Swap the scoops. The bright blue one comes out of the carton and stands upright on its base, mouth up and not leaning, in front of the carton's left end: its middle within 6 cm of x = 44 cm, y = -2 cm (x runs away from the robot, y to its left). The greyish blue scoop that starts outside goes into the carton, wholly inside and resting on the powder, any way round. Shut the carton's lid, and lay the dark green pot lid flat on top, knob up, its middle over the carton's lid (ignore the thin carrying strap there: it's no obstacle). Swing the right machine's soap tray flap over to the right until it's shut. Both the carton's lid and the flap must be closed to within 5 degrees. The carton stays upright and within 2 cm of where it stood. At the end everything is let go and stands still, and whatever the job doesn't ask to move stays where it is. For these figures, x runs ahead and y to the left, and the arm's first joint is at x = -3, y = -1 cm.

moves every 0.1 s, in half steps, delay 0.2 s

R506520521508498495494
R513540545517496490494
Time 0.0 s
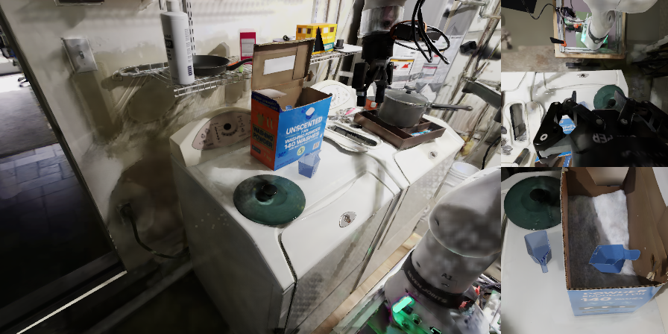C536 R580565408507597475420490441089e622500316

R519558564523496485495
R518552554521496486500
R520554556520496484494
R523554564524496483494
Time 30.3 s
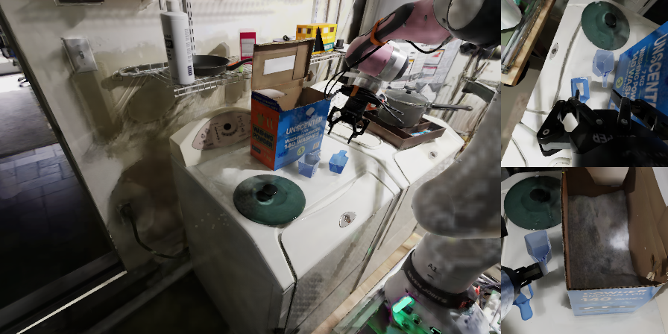C536 R581614454467591475418485556076e606503361

R439500456527510475506
R441496458529510475506
R446496462530510477500
R464498470522508483500
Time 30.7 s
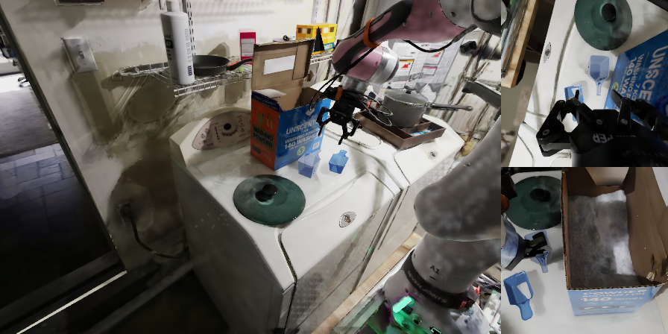C536 R571614450477597488420489558082e605500350

R473498475519506486500
R482500482517506486500
R482502486517506486500
R478504486515504488500
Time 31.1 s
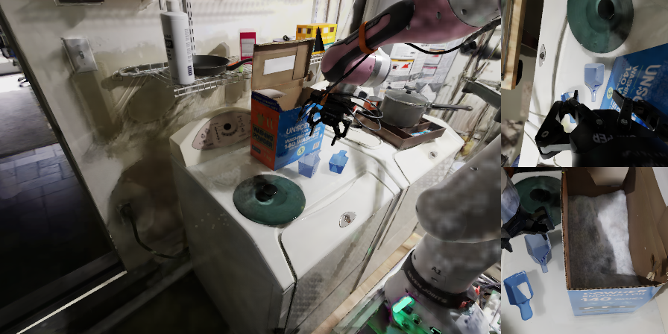C536 R564612446485599497421490560081e604498342

R480504486513502491500
R483504488513502491500
R487502489511502493500
R485502492511502493500
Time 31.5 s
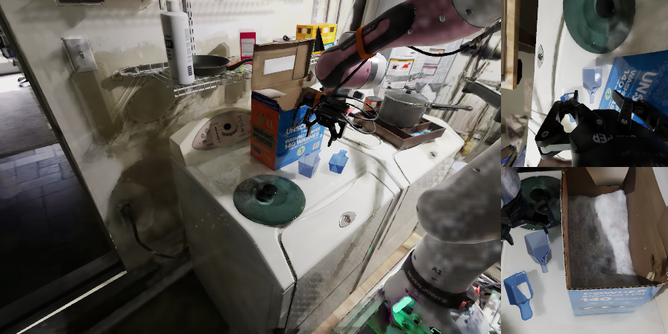C536 R561612444490599502421491561081e604498339

R485502492511502493500
R489504493510502495500
R493504495508500497500
R500506498506500497500
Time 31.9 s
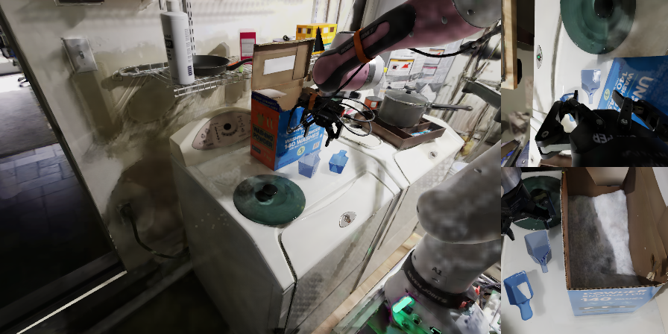C536 R559611443493600505422491562081e603498337

R502506500506500497500
R502506500506500497500
R502506500506500497500
R502506498
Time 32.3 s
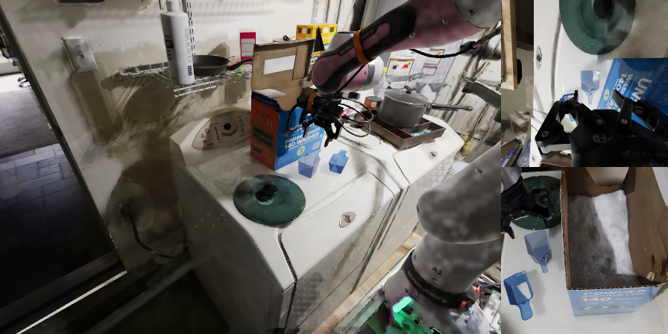C536 R558611443493600506422491562081e603497337

hold
hold
hold
R502498502
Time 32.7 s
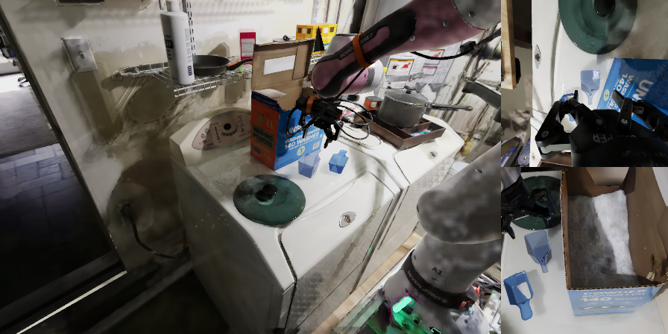C536 R558612442494600508422491562081e603497336

hold
hold
hold
hold
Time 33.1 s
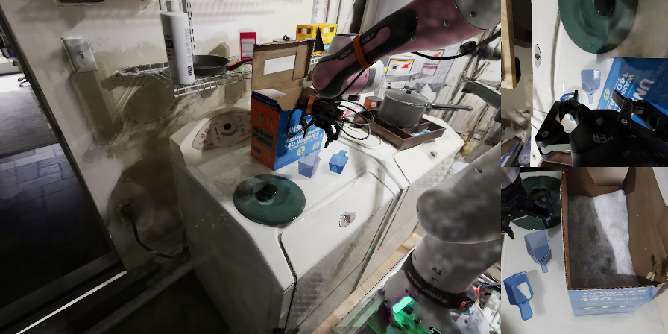C536 R559612442494599508422490562081e603497336

R498528504
R497556506500498500500
R495582509
R493598511498496500500
R493596511
R493586511
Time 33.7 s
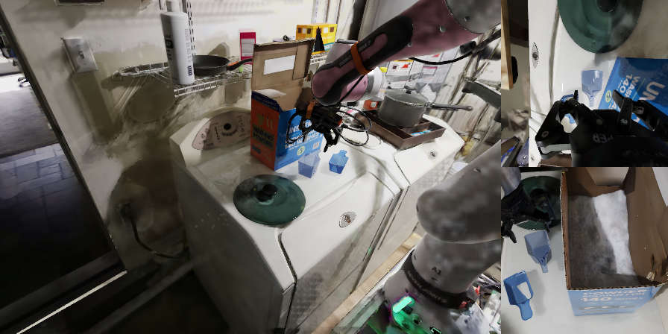C536 R559620442494599509421490561081e602498340

R495566511
R495550509
R497534508
R497526506
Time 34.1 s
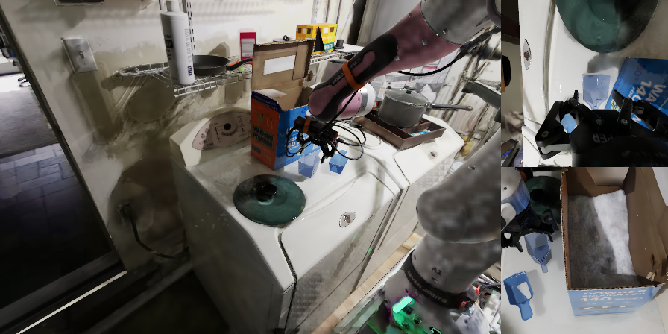C536 R558629443494599508421490561081e601499346

R499518506
R499516506
R499512506500500500460
R498512504498500500460
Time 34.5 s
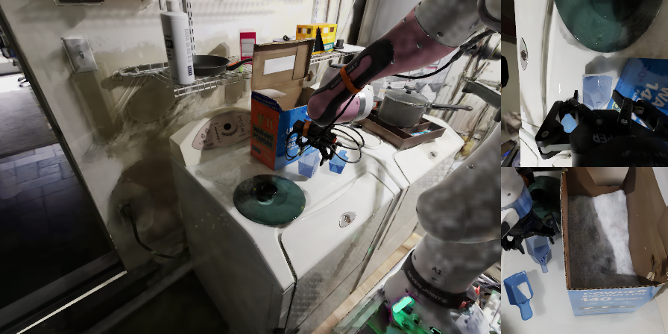C536 R558632443494599508421490560081e600499349

R498512504498500500460
R498512504498500500460
R498512504498500500460
R498512504498500500460
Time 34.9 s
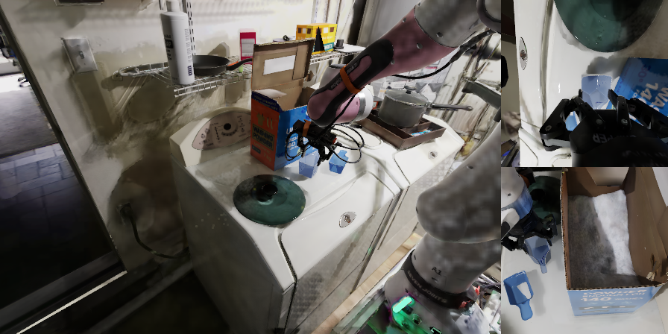C536 R558632443494599509421490560064e600499349

R498512504498500500460
R498512504
R498512504
R498512504
R498512504
R500476502
R502442500
R502406498
R506376495
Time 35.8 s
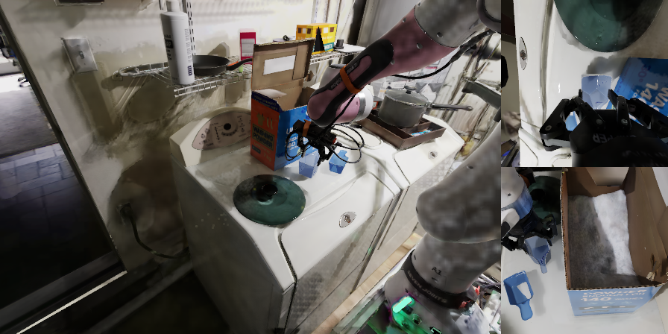C536 R558632443494599509421490560064e600499348

R505396493
R505426489
R503462488
R501482488
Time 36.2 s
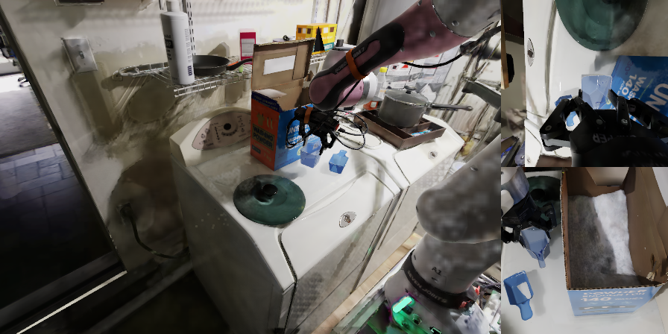C536 R558618444495599510421490560064e602498342

R499490488
R499490490
R497488492
R495486494
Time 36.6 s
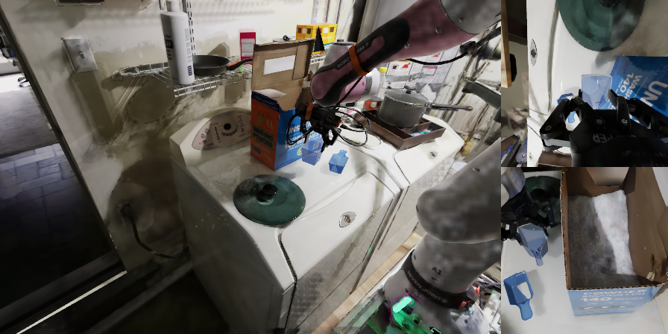C536 R559618444495599509421491561064e602498339

R496488496
R496492498
R496496500
hold
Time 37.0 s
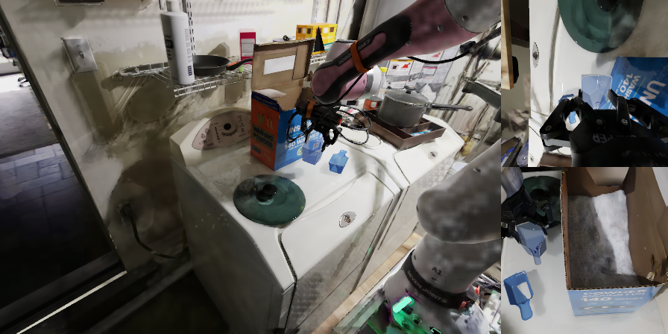C536 R559616443494600508421490561064e603498339

hold
hold
hold
hold
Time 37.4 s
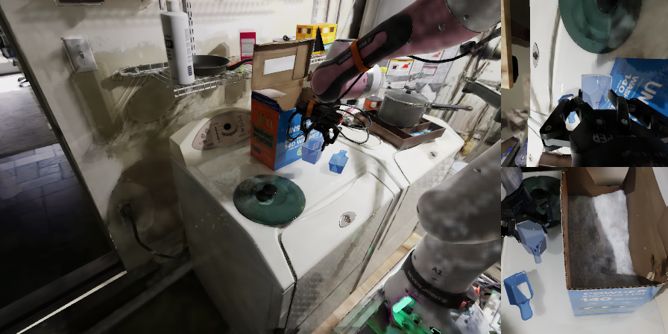C536 R558616443494599508421490560064e603498338

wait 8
R503454506500490500490
R507406509502482500490
R511364511502476500490
R513338509504474502490
R514330502504474502490
R514332500504472502490
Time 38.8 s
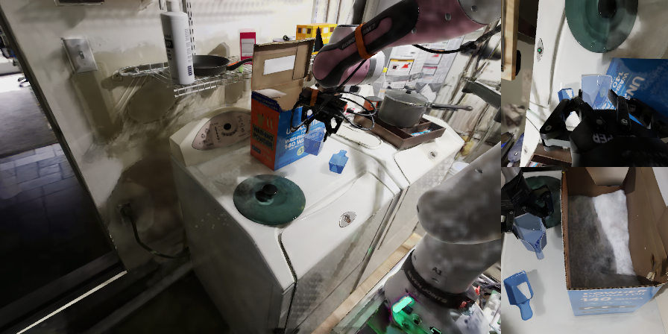C536 R559604445494600507416491553064e604497336

R514336500504472502490
R515342504504472502490
R510346515504470502490
R505350528502470500490
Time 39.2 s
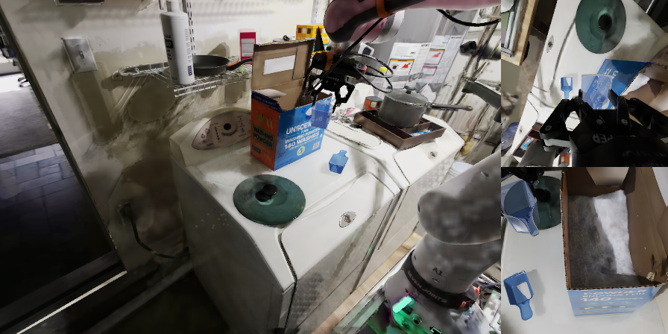C536 R561576446491599508408489539064e607497329

R491384549502466500490
R480418571502464500490
R475454581500466500490
R468484594500468498490
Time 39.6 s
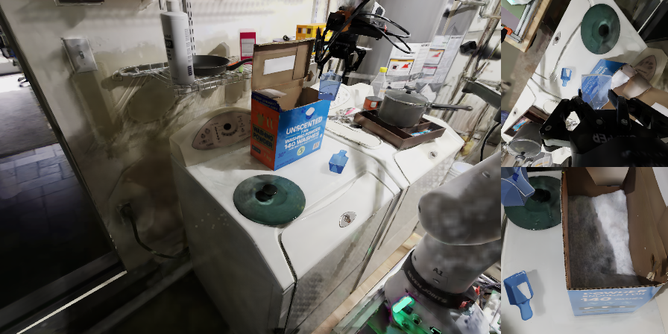C536 R562555450489599509403487522064e607497331

R465500600500470498490
R461504605500470498490
R469502582500478500490
R471504584500480500490
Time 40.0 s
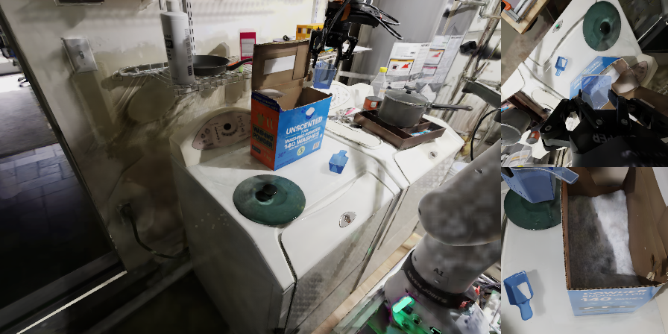C536 R557553462488599507401487505064e604498343

R473506587500480500490
R477504581502482500490
R479512581500488500490
R483518580
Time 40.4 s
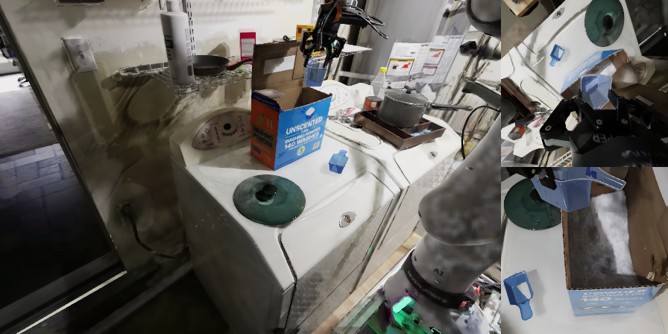C536 R554555472487599506401487495064e601501354

R487532568
R490544559500500498490
R492564541502500496490
R495576529
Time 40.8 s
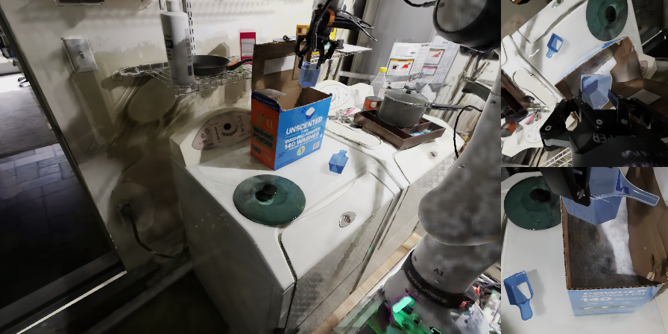C536 R551559481487599505401487491064e598505364

R498558520506500495490
R501566512505500493490
R505574508505500491490
R507584505507500491490
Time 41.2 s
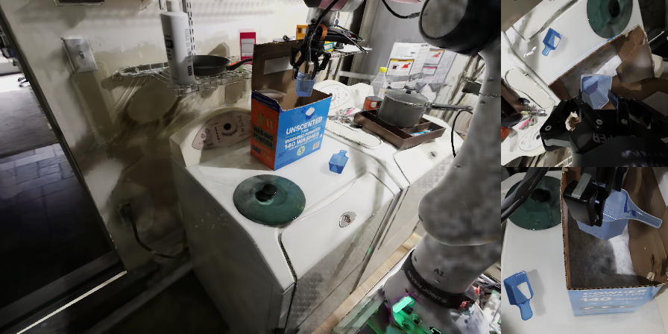C536 R549570485488599503401488491064e596507369

R509594505507498489490
R511598505507498489490
R511596505507498489490
R511596505507498489490
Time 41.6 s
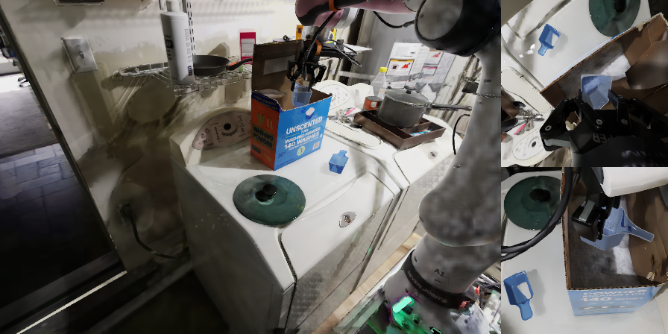C536 R548583485490599502401490490064e595508370

R511590505507498489490
R511580505507498489490
R511564505507498489490
R511552505507500491490
